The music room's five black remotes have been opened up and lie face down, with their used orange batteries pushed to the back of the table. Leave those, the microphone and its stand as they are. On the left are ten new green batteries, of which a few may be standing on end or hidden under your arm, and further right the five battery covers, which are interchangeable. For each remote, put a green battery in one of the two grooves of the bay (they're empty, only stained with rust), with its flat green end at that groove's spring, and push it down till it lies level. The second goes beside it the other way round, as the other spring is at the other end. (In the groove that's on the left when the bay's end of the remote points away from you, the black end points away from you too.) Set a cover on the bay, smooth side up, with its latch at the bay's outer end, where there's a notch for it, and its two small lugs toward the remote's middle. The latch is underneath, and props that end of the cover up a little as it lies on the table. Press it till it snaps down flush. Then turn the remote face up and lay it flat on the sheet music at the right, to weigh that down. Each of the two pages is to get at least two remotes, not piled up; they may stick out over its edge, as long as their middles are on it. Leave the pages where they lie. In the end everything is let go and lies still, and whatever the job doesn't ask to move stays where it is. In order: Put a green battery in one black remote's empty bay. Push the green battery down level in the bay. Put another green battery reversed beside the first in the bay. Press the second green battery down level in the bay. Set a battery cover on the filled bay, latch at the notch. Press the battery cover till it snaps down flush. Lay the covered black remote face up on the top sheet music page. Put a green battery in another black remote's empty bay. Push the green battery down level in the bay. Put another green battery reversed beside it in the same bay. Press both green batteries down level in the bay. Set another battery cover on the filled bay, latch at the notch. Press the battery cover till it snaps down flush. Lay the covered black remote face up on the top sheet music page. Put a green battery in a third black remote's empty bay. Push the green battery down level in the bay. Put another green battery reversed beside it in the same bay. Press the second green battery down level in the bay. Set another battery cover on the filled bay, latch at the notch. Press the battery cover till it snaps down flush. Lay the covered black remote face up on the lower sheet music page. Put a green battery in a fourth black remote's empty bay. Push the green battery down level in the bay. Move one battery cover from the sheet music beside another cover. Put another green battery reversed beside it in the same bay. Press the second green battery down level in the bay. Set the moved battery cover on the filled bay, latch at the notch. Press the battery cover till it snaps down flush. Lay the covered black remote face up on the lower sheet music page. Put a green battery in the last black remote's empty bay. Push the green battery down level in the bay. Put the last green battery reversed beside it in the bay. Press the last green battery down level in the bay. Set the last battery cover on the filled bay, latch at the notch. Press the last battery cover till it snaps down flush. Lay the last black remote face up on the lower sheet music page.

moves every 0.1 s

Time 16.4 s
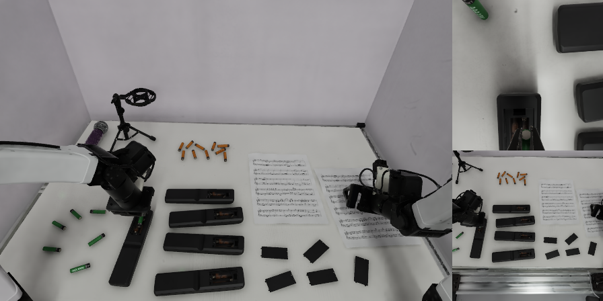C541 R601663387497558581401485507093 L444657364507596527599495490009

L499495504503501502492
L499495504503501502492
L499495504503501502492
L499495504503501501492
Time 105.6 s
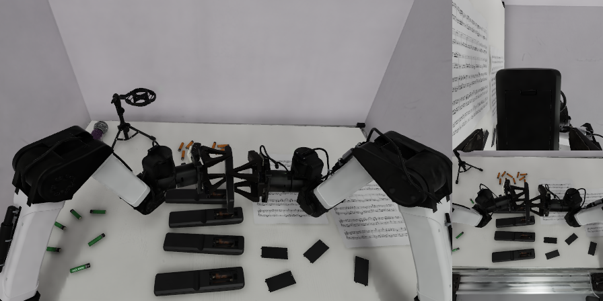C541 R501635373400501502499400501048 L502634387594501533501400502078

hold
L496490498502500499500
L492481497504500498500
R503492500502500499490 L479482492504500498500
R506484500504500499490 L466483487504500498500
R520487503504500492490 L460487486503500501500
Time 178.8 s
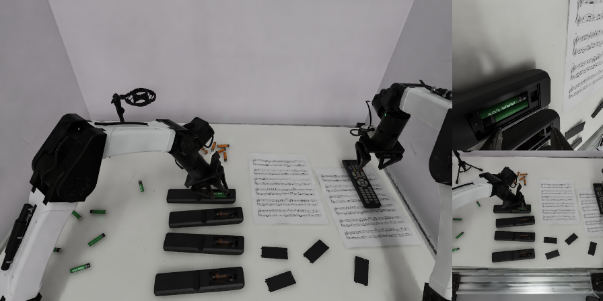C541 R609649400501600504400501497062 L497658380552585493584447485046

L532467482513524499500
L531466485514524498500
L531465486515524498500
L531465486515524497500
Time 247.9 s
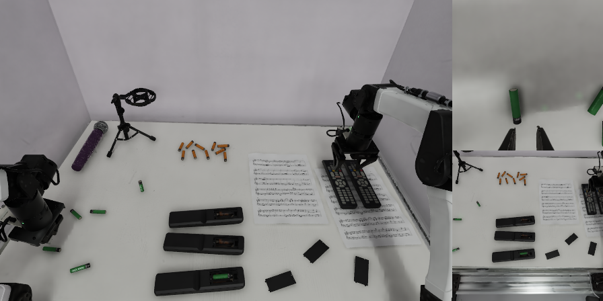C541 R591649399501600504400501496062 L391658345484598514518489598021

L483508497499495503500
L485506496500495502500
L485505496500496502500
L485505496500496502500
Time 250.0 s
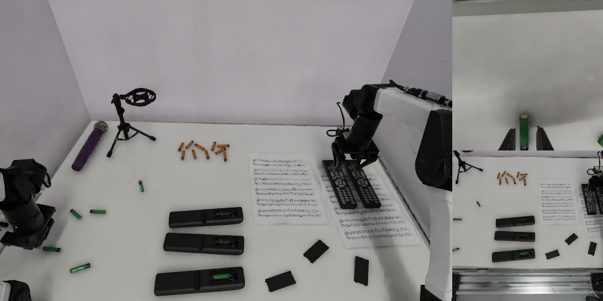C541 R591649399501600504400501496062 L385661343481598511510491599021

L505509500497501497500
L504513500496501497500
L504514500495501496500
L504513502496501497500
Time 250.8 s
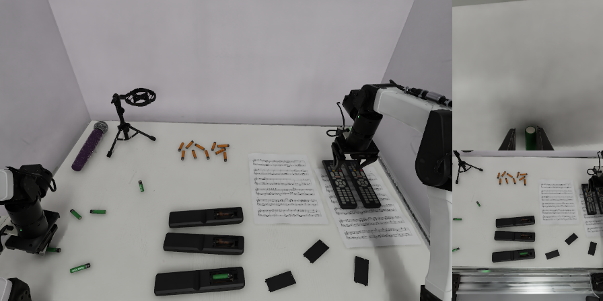C541 R591649399501600504400501496062 L385667342482598501511501599021

L504508504499500497500
L504505505
L504503504
L504503504
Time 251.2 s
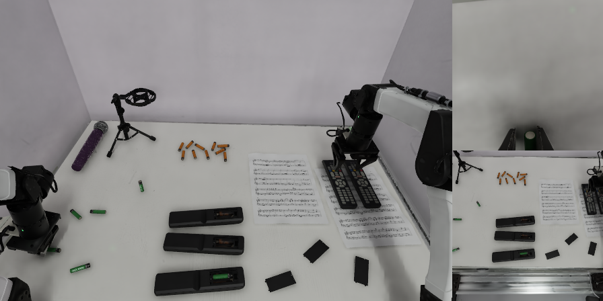C541 R591649399501600504400501496062 L385668342482598500511502599021

L504503504
L504503504
L504503504
L504502504
L504502504
L504502504
L504502504
L504502504
L504502504
L504502504
L504502503500500498480
L504502504500500498480
L504503501499500498490
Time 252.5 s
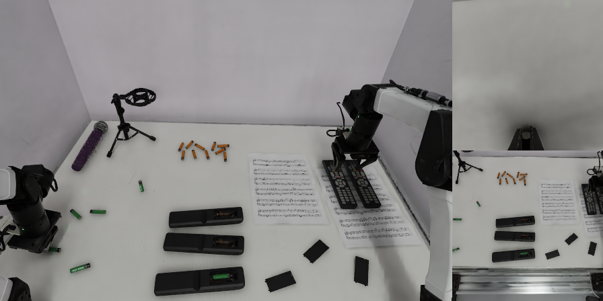C541 R591649399501600504400501496062 L385668343483598502511500599009

L503502500499500498492
L503502499499500498492
L503502499499500498492
L502492505502500499492
L502482510505500499492
L503465509505501499492
L504448506504501499492
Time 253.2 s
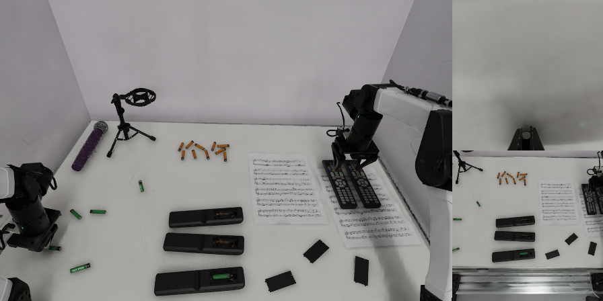C541 R591649399501600504400501496062 L386665344484599504511498599009

L511439503504507501492
L519441496501513502492
L529462485497520503492
L533480480495523504492
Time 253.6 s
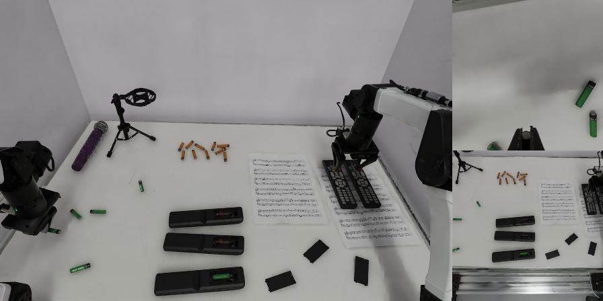C541 R591649399501600504400501496062 L392650345485598511524493597009

L533491481496525506492
L531494485498525507492
L529496487500525507492
L528498487501524507492
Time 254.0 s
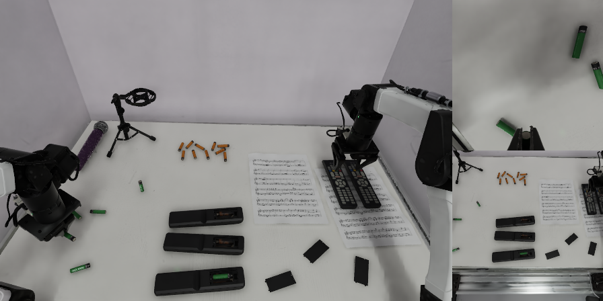C541 R591649399501600504400501496062 L404649342485598514550495586009

L527498488502524507492
L528498489503525507492
L527500490501525508492
L527503491500525508492
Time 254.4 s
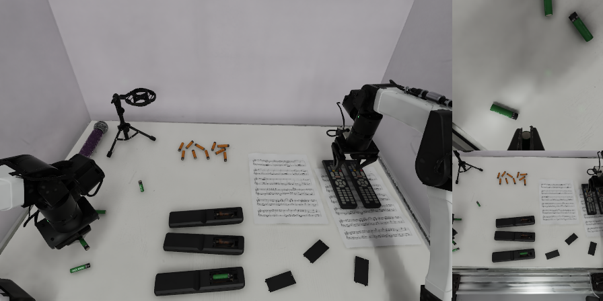C541 R591649399501600504400501496062 L416649339486597519572497569009

L527503493501525508492
L529501495503526507492
L533495499507526505492
L537491503509527502492
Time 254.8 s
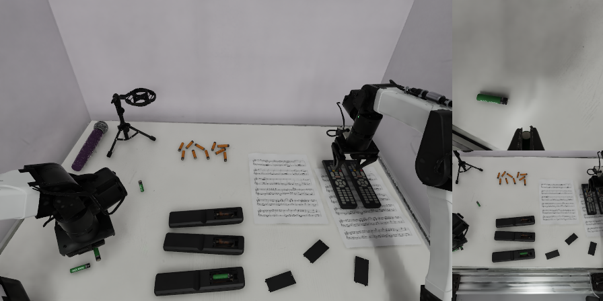C541 R591649399501600504400501496062 L425651335487597522588502547009

L538490504509527501492
L540490505509527501492
L542489505509528500492
L545487505510528499492
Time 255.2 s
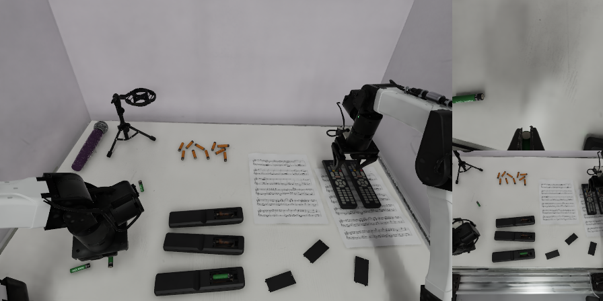C541 R591649399501600504400501496062 L435651333492596527598503520009

L545486505510528498492
L546486504510528498492
L547486504510529497492
L548487503510529497492
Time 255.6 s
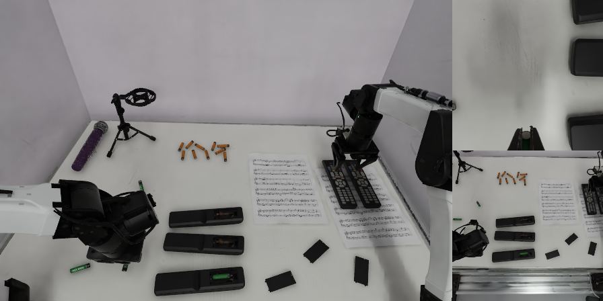C541 R591649399501600504400501496062 L446651331500595532600503492009

L549486503510529496492
L550485503510529495492
L551484502510529494492
L552484501510530494492
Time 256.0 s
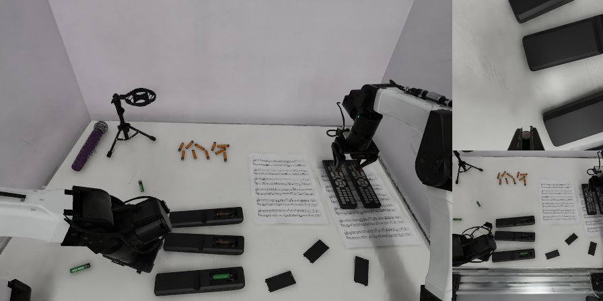C541 R591649399501600504400501496062 L457652330509593535594504465009

L553484500509530493492
L554484499508530493492
L555484497508530492492
L556483495507531491492
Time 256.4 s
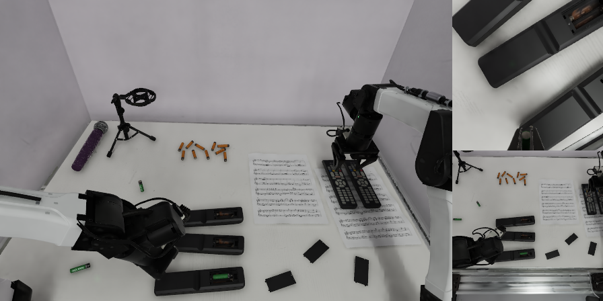C541 R591649399501600504400501496062 L467652329519592535581505441009

L556483494506531490492
L557482494506531490492
L557482493506531490492
L558481491505532490492
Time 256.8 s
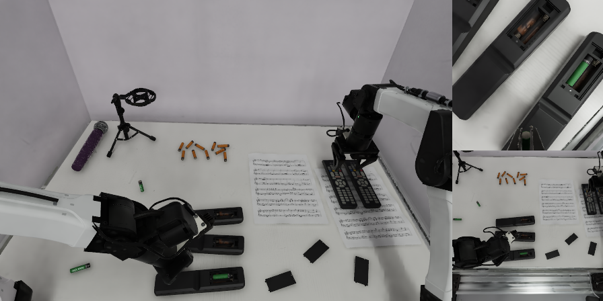C541 R591649399501600504400501496062 L478652327530591530562505422009

L557481490505532489492
L557481490504532489492
L557481489504532488492
L557480489504531488492
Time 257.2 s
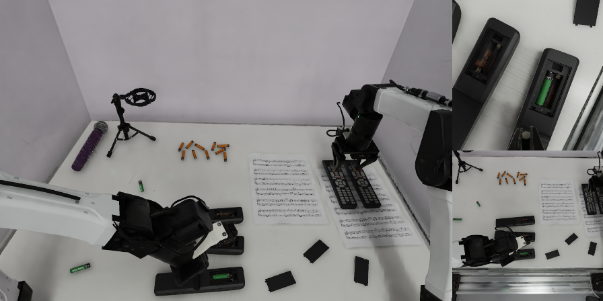C541 R591649399501600504400501496062 L489653325540589521538505408009

L547479492503524488492
L542482492503521489492
L538486493502518489492
L537488494501517490492
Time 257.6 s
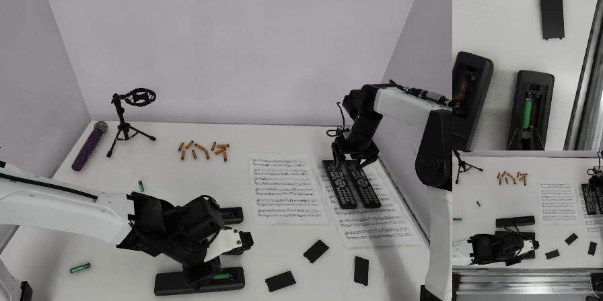C541 R591649399501600504400501496062 L496654323545588513520504402009

L533488495501513490492
L529487497501510490492
L527486498501507490492
L525488499500506491492
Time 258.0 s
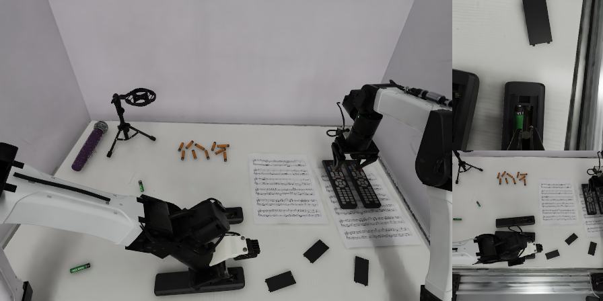C541 R591649399501600504400501496062 L499656322547588508512503401009

L524489499500505492492
L524489499500505492492
L523486500500504491492
L521485500500502492492
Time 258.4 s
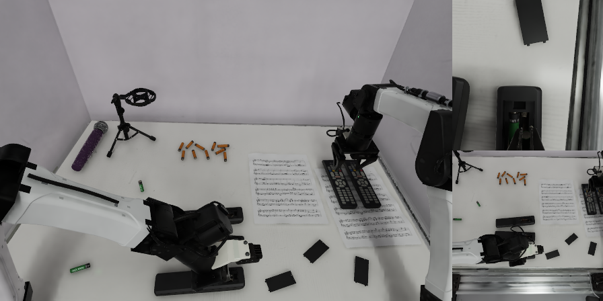C541 R591649399501600504400501496062 L501659321547588506509502400009

L519484501500501492492
L518483501500500492492
L518483501500500492492
L518483502500500492492
L518483501500500493492
L518483501500500493492
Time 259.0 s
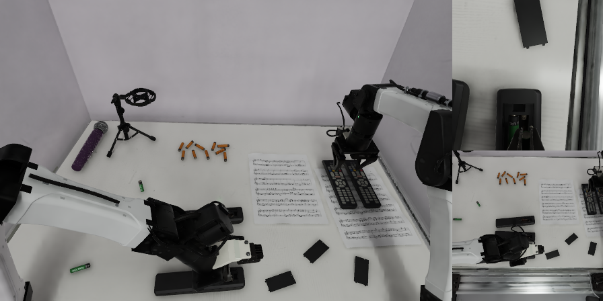C541 R591649399501600504400501496062 L502658321548587506509502400009

L516484501500500493492
L511489501500500495492
L505495500
L502497499
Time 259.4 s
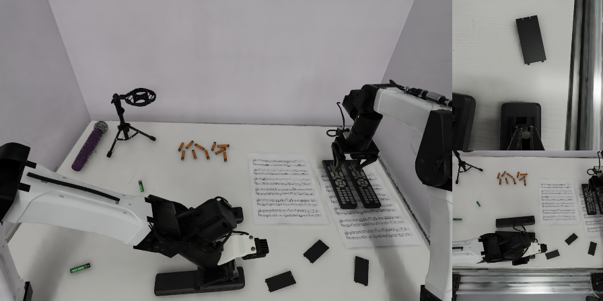C541 R591649399501600504400501496062 L505655322552585506509502400009

L501498500
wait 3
L499501500501502500492
L498502501502504501492
L496506501502504502492
L495509500502504503492
